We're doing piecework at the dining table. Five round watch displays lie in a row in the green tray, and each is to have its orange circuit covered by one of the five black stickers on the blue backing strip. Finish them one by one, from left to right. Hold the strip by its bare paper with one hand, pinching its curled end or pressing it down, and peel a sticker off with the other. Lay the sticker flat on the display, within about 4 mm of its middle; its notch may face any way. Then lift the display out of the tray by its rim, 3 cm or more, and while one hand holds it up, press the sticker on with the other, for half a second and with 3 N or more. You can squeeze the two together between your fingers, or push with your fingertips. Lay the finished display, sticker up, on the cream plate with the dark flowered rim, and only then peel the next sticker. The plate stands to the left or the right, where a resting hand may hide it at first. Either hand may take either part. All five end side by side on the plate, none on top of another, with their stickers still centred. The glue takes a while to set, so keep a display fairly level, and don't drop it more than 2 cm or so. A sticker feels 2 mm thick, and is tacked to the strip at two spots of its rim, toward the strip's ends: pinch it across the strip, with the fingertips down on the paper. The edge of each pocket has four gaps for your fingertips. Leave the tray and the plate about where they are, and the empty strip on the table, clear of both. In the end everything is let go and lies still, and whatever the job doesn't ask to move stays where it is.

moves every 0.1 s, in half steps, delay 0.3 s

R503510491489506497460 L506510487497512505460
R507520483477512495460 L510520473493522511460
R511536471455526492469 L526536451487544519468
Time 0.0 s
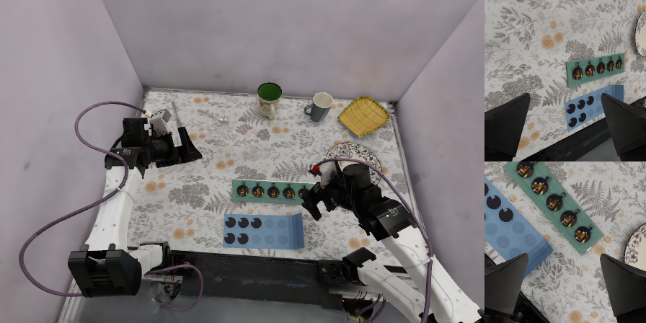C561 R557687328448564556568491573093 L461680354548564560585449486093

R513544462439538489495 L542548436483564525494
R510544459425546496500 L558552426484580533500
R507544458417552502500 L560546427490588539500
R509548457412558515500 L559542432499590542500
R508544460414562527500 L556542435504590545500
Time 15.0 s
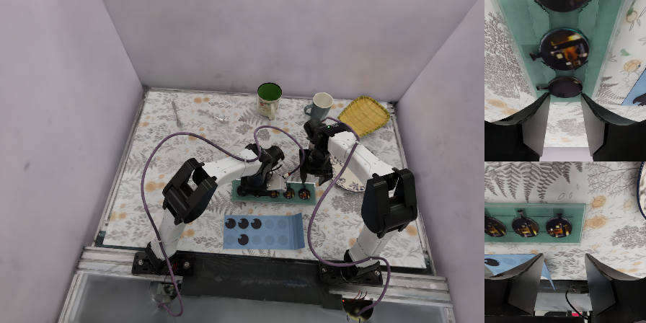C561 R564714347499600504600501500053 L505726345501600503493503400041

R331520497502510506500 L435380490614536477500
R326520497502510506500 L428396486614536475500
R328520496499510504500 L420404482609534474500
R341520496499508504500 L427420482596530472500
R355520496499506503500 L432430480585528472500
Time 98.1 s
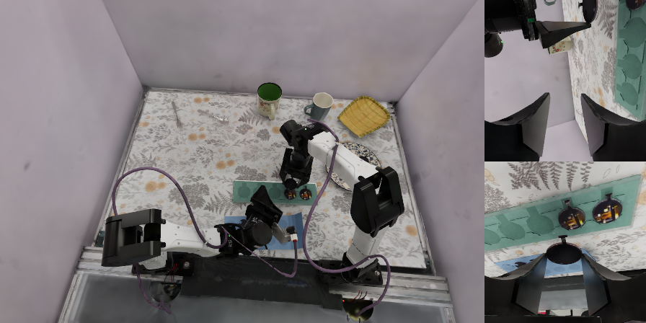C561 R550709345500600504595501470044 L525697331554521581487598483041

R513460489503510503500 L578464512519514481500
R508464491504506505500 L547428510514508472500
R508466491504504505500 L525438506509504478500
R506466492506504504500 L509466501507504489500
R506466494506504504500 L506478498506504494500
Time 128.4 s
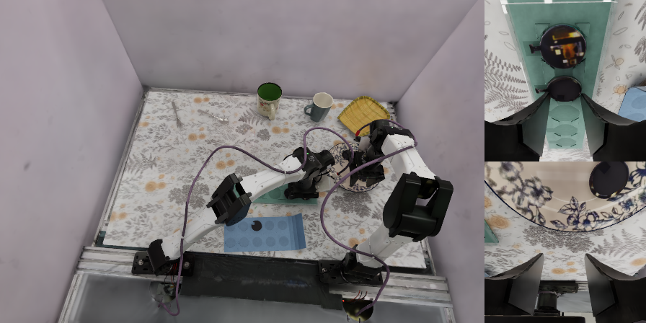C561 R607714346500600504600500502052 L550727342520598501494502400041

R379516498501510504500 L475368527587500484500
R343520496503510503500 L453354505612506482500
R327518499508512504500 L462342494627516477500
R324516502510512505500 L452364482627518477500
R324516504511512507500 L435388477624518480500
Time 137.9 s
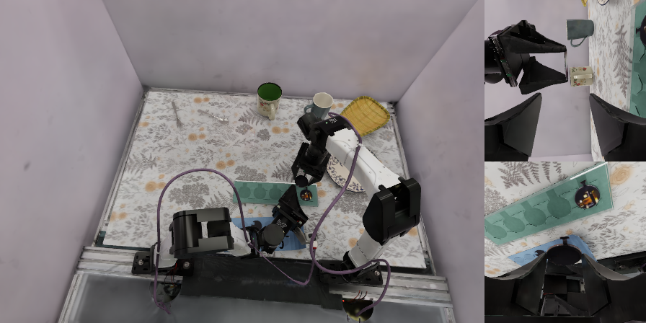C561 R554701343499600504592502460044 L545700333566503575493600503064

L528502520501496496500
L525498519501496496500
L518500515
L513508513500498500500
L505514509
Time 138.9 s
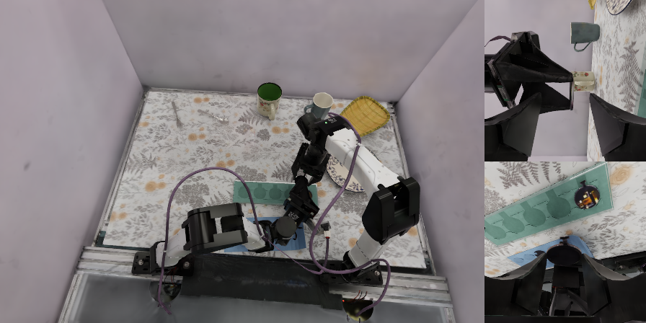C561 R554702343499600504592502460044 L553700339563498578499600504064

L500508500
L500508500
L500506500
L500504500
hold
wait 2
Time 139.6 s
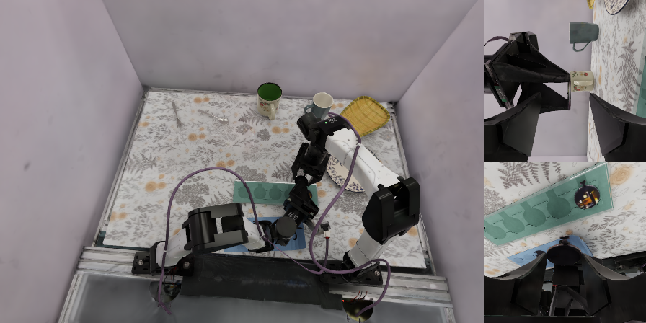C561 R554702343499600504592502460044 L553701339563499578498600503064

hold
L500500500500500500492
L500500500500500500492
L500500500500500500484
L500500500500500500484
L500500500500500500484
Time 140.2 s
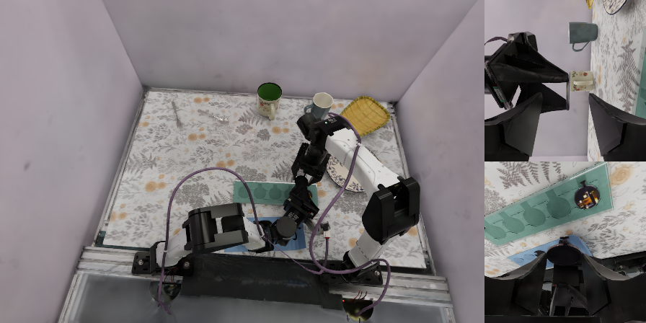C561 R554702343499600504592502460044 L553701339563499578497600503056

L500500500500500500484
L500500500500500500484
L500500500500500500484
L500500500500500500484
L500500500500500500485
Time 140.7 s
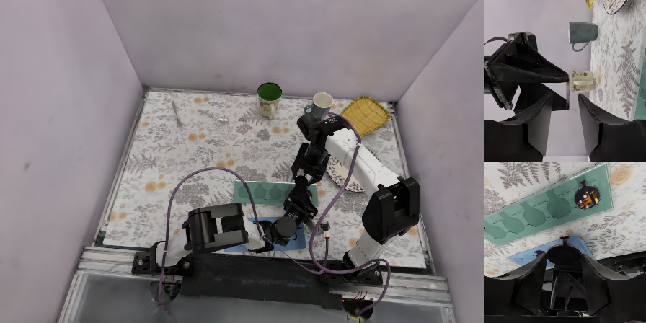C561 R554702343499600504592502460044 L553701339563499578497600503028

L500500500500500500488
L500500500500500500492
L500494500501500497494
L500494500501500497495
L500494500
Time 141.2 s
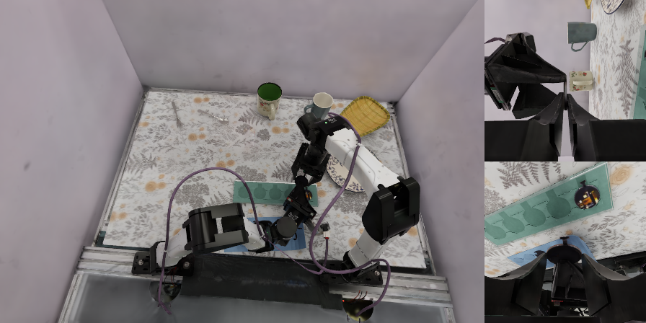C561 R554702343499600504592502460044 L553702339563500578496600503005

L500494500
L500494500
L500494500
L500494500
L500494500
L500494500
L500494500
L500496500
L500496500
L500496500
L500494500
L500496500
L500496500
L500496500
L500496500
L500496500
L500496500
L500496500
L500496500
hold
R500500500500500500490 L500496500499500498540
L500496500499500498540
L500498500500500500538
L500508500497500505507
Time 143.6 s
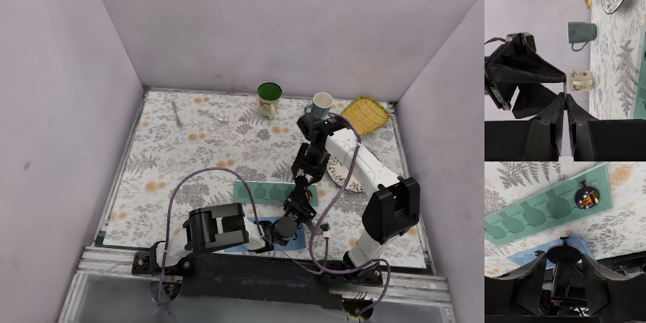C561 R554702343499600504592502460045 L553701339563499578497600504010

L500512500498500507500
L500512500498500507500
L500512500498500507500
L500510500498500507500
L500508500
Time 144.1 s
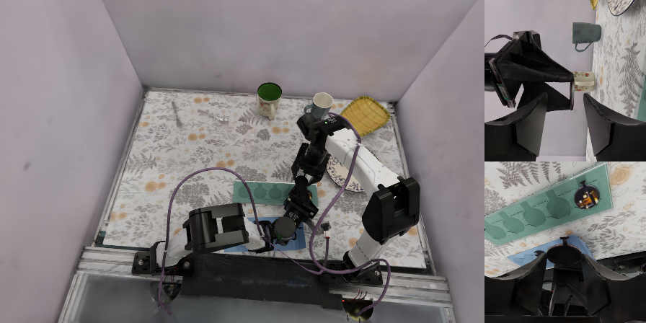C561 R554702343499600504592502460045 L553700339563496578500600504048

L500504500
R507500508
R514500516
R535502537499496498490
R556502555502494499490 L500496500
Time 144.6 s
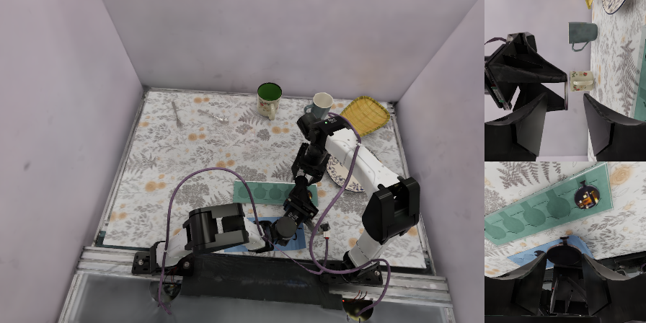C561 R554702343499600503592502460045 L553702339563499578497600504048

R593516564504492499490
R621530559506490498490
R642546547506490498490 L485492494
R652558540506492498490 L470490491
R647564529501492497490 L424522475483496512500
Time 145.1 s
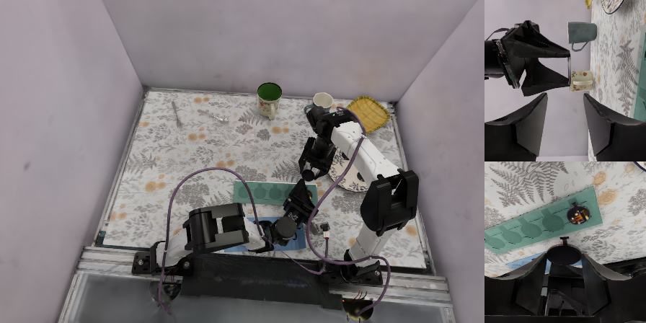C561 R566704352500600503592501460045 L553702339563500578496600503048

R636562529501494497490 L384558461466492526500
R618560530504494499490 L353582444434476541500
R604558527504496499490 L342594430410460551500
R579562522 L375590415389462545500
R561564518504496499490 L393596405372468545500
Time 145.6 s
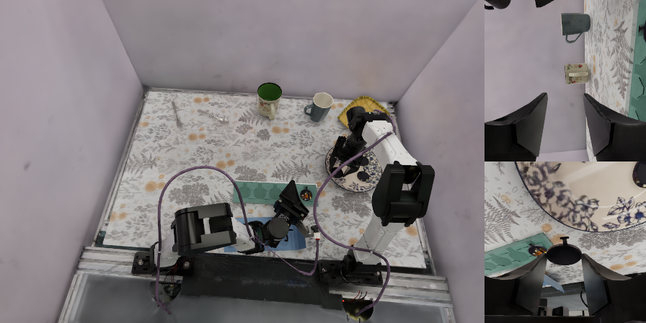C561 R592713357500600503591501459045 L543702337561509578491599495048

R537562511 L416592399357478539500
R525558506502498499490 L433576387345488528500
R518544504 L436562389341494517500
R515534506 L436556397348500511500
R511520503 L432568411370504509500
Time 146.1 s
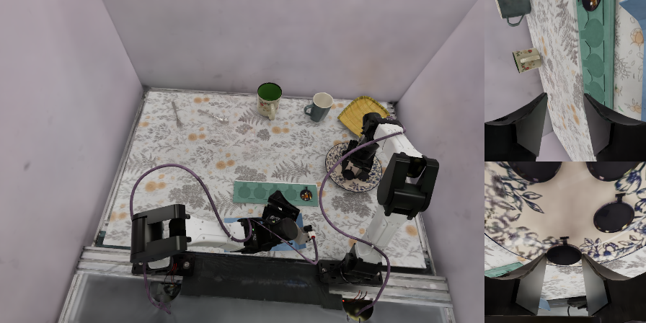C561 R605725360500600503591501459045 L534708326551558563482579442048

R509512501 L441576418393508508500
R508508499 L449574437425506508500
R508508497 L456574449448504507500
R507508496 L458576455468506511500
R507508496 L461574458478504511500
